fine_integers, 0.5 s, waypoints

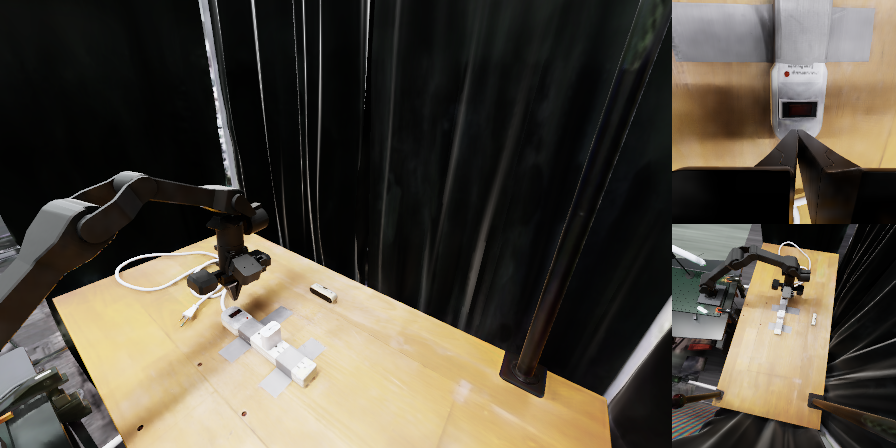R 447 101 78, -10 0 -99, -99 0 10, 0. Camera 173 -413 524, 72 54 -43, 60 -80 1
44707,10079,7755,21627,-21720,-1046,0

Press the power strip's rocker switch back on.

44726,9646,7223,21567,-21788,-1103,0
